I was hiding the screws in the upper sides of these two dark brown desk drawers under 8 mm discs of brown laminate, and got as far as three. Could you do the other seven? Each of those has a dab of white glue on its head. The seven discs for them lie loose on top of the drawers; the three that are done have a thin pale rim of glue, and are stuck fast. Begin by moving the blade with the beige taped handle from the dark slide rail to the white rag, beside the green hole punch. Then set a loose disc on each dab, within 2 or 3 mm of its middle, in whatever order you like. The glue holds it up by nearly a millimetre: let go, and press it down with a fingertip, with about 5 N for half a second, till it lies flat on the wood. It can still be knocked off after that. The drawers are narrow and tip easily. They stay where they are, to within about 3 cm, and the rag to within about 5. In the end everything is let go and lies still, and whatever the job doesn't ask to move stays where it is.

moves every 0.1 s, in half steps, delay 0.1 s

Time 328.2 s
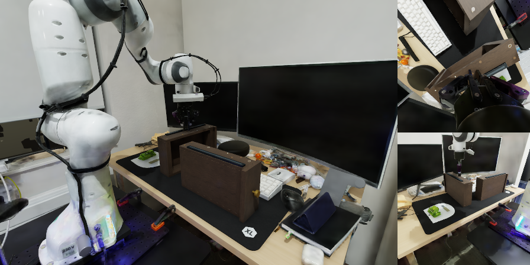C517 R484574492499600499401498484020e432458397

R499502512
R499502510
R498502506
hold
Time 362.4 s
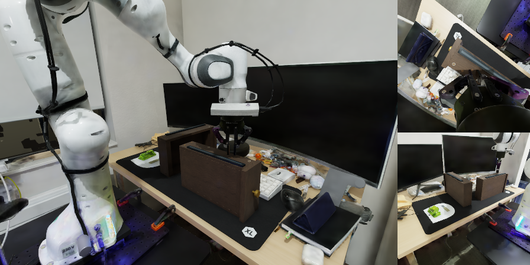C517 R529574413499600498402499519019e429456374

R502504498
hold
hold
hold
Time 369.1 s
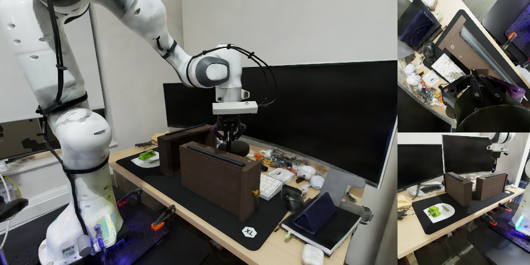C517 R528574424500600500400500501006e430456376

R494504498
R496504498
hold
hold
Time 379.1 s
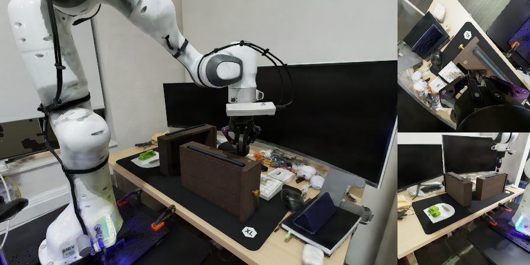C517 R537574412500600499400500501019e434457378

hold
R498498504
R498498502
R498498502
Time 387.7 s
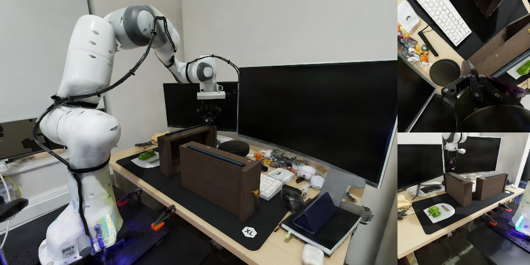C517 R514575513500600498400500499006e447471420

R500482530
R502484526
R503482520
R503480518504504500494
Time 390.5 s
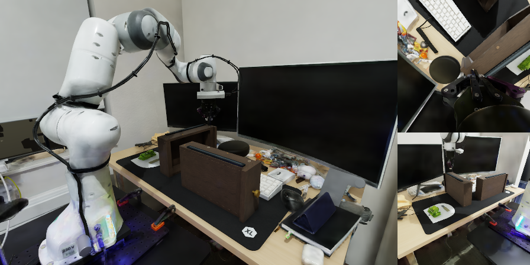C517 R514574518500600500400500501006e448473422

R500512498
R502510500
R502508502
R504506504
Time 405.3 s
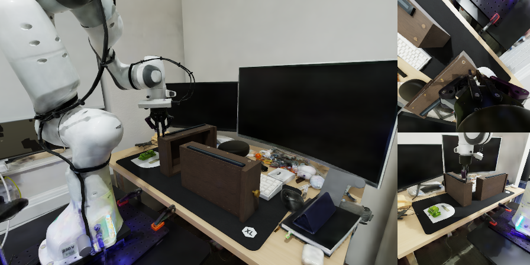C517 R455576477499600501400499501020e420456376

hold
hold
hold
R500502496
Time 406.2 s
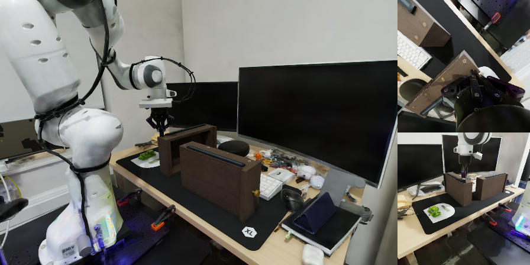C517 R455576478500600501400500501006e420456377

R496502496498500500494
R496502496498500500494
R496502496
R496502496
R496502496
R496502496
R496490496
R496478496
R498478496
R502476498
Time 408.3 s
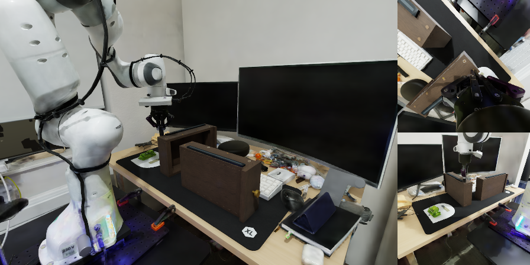C517 R456574477500600499400500501006e420456376

R500500498
hold
R500504498
hold
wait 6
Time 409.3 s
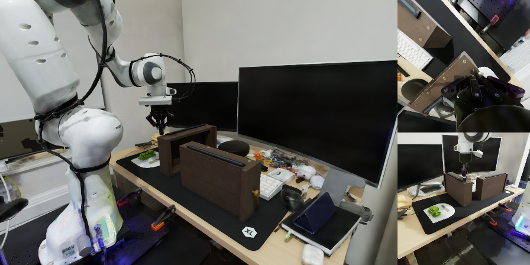C517 R456574477500600499400500501006e420456375

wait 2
R500506502
R498512502
R498516504
R500514506
R500512508
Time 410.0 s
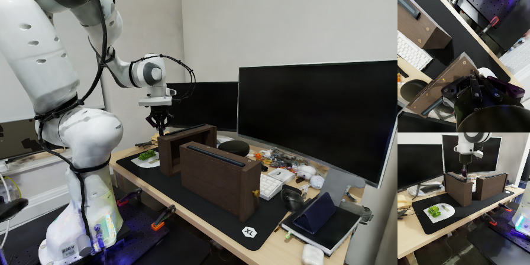C517 R455575476500600499400500501006e420456375

R501508510
R501506512
R501506512
R501506512
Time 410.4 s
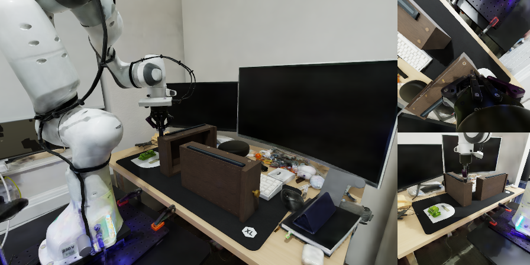C517 R455575476500600498400500501006e420456376

R501506510
R500504506
R500502504
hold
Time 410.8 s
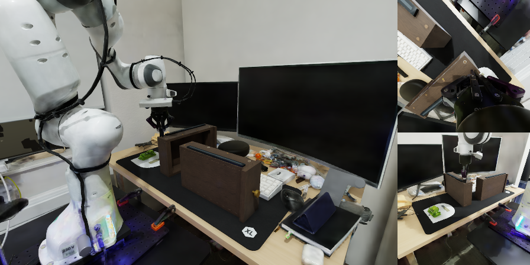C517 R456576477500600499400500501006e420456376

hold
hold
hold
R498494500500500500514
R498490500500500500509
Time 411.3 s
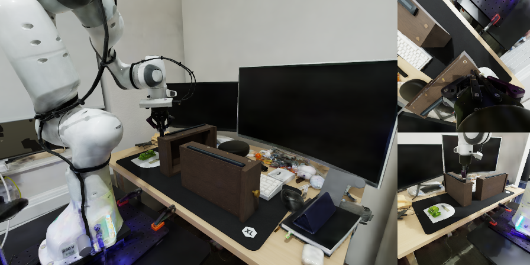C517 R456576477500600500400500501006e420456377

R498490500500500500508
R498490500
R498490500
R498490500
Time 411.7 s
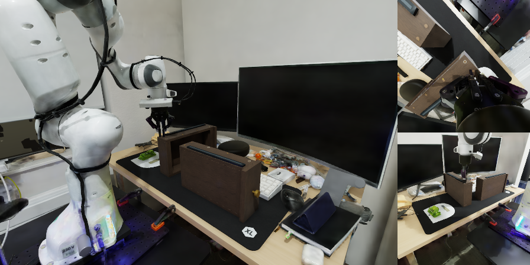C517 R456576477500600500400500501015e420456377

R498490500
R498490498
R498494498
R496496496
R496498496
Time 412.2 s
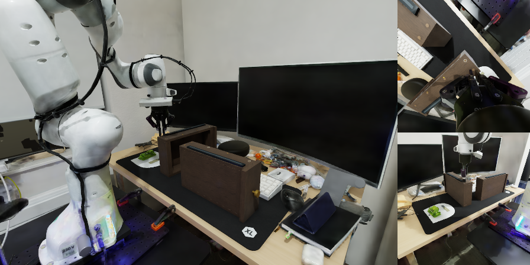C517 R456575478500600501400500501015e420456376

R496500496
hold
hold
hold
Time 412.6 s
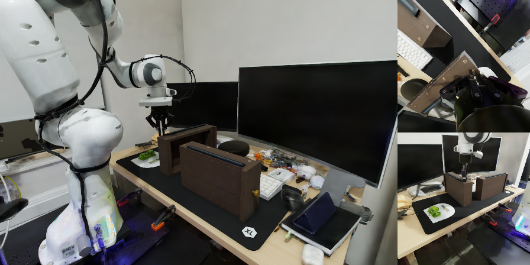C517 R456575477500600500400500501015e420456376

hold
hold
R500500500500500500485
R500500500500500500485
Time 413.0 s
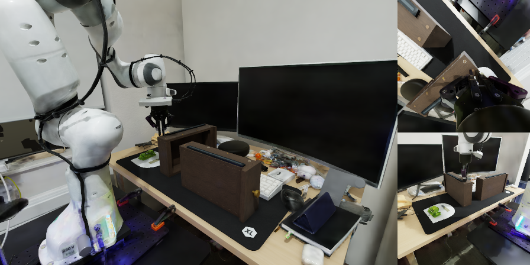C517 R456575477500600500400500501013e420456376

R500500500500500500489
hold
hold
hold
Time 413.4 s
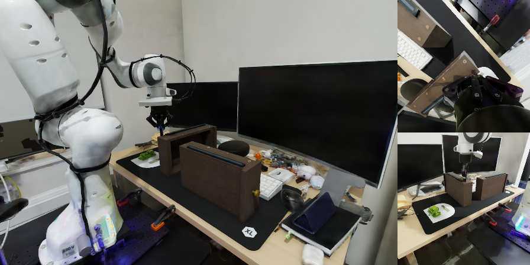C517 R456575477500600500400500501000e420456376

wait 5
R500516500
R498530500498500502500
R498530500
R498528500
R500522502
R500522502
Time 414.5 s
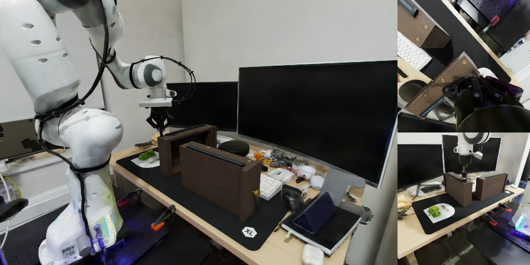C517 R455576477499600499400499501000e420456376

R500522502
R500522502
R500504502
R500488502
R500474502
R500462502
R500458500502500500520
R500458500504500500520
R500466496502500500516
R498474494502500500507
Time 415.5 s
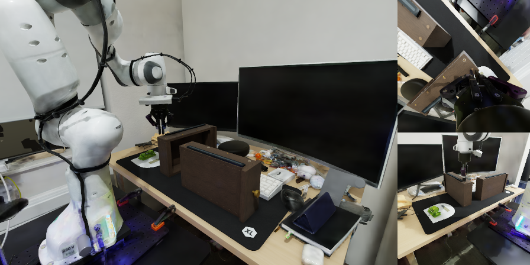C517 R455573478499600499400499501016e420456376

R500480494
R500482494
R500484494
R500484494
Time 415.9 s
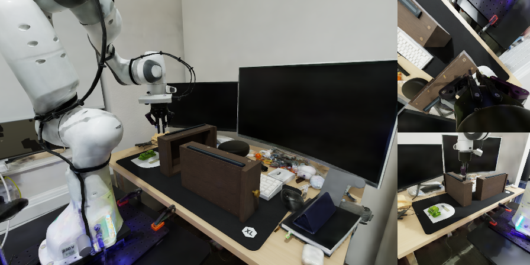C517 R455572478499600500400499501020e419456374

R500486496
R500488496
R500494498
hold
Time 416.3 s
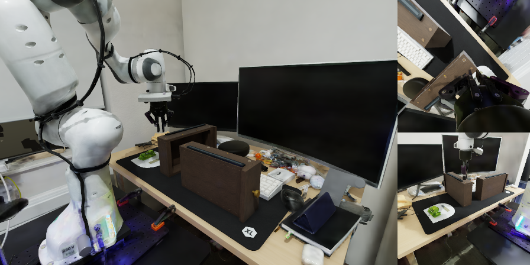C517 R455570477499600500400499501020e419456373

hold
R502504500
R502504500
R502504500
R502504500
R502504500
R502504500
R502504500
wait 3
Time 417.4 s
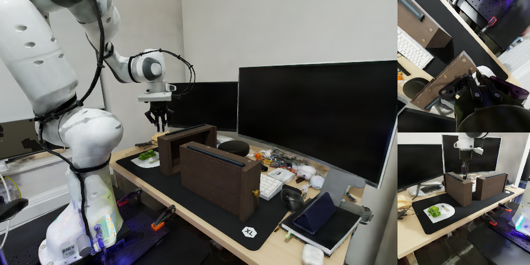C517 R455570477499600500400499501020e419456373

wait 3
R519500509
R539500516
R565500526
R584502535
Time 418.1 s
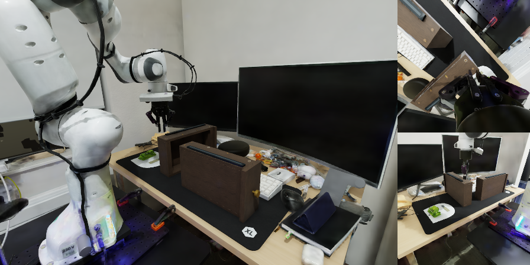C517 R458570477499600500400499501020e420456374

R584504537
R580506537
R570506534
R560504532
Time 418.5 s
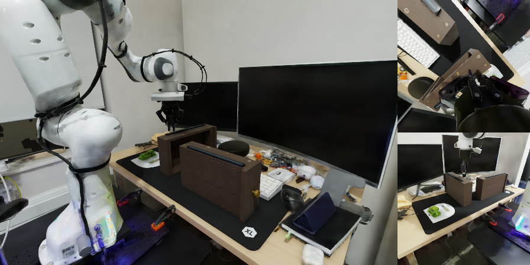C517 R468570480497600500400497502020e423456380

R548502527498498494500
R541504523498498494500
R535506518498498494500
R533508516498498494500
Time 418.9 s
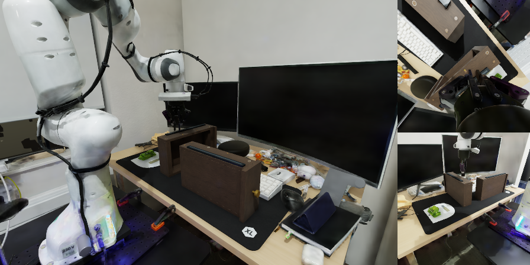C517 R474571483497600500400497502020e426456385

R531508514500498494500
R529512512500498494500
R525514512500498494500
R519512511500498494500
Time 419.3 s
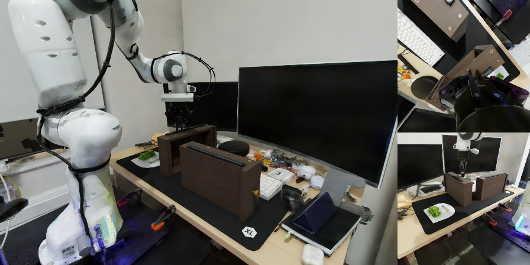C517 R477572484497600500400497502020e427456387

R515510511500498494500
R513508511500498494500
R513504511502498492500
R513502511502498492500
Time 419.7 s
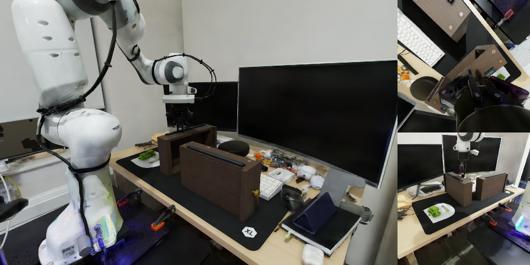C517 R477574484496600499400496502020e428456389

R513502509502498492500
R512502507500498494500
R512502507500498494500
R510502505500498494500
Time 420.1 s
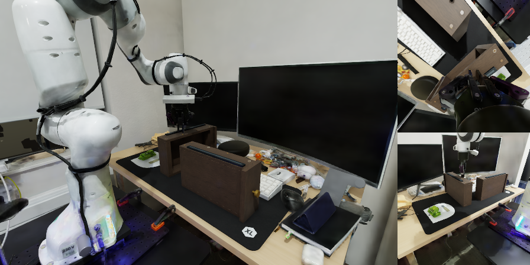C517 R478574484497600500400497502020e428456389

R508500504
R504500502
hold
hold
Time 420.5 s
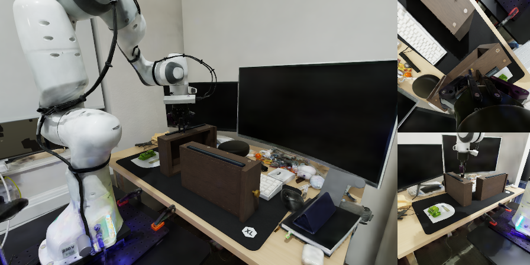C517 R479574485499600500400499500020e428456389

hold
R498506502
R498512502
R498516502
R498518502
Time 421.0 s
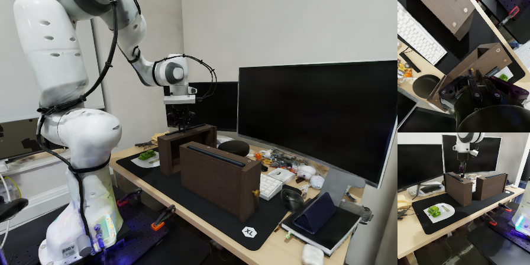C517 R479575485500600500400500501020e428457390

R498514500
R498508500
R496504498
R496502498
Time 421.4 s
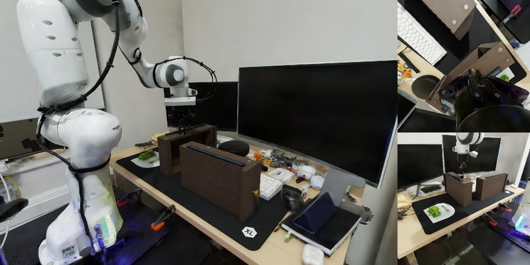C517 R480576486500600500400500501020e429457391

R496502498
R496502498
R496502498
R496502498
R496502498
R496502498
R496502498
R496502498
R496502498
R496502498500500500480
R496502498500500500480
R498502496500500500484
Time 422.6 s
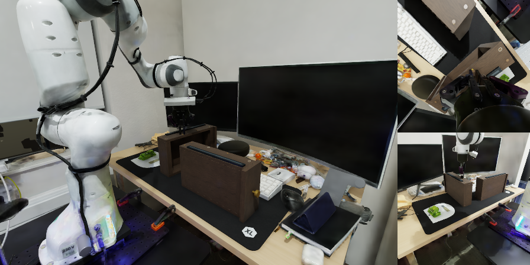C517 R479576486500600500400500501011e429457391

R496502496500500502494
R496502496500500502494
R498502496500500502494
R498502496
R498502496
R498502496
R498502496
R498490496
R498476494
R502476492
R507476490
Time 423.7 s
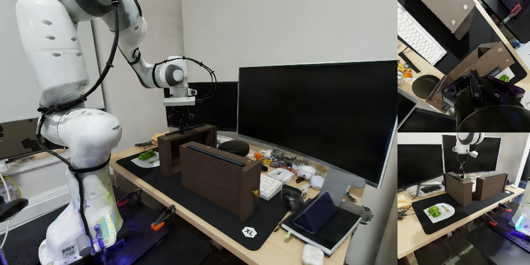C517 R479576485500600500400500501006e429457390

R508478493
R508480495
R508480498
R508480498
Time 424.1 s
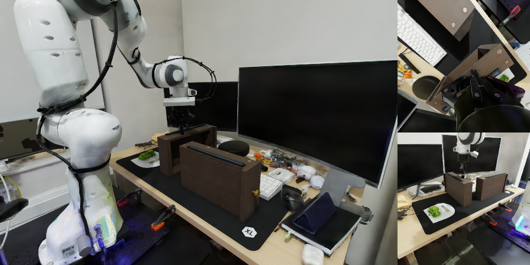C517 R479576484500600500400500502006e428457389

R508480500
R508480500
R508480500
R508482500
R506484504
R504488506
R502494506
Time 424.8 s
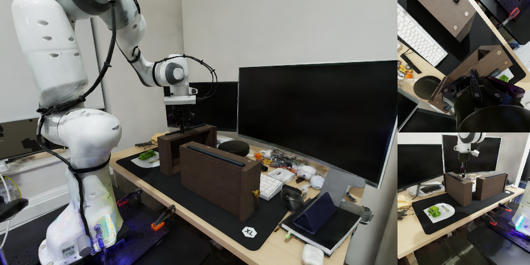C517 R480574483500600500400500501006e428456388

R500500506
R500502504
R500504502
R500504502
R500504502
R500504502
R500504502
R500504502
hold
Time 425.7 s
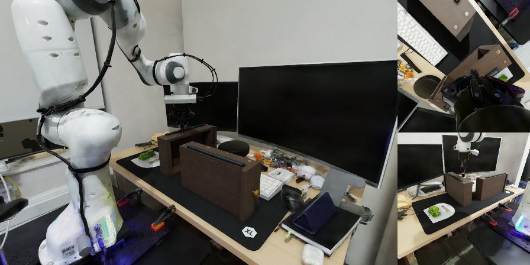C517 R480574484499600500400499501006e428456388

hold
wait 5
R500506502
R500512502
R500516502
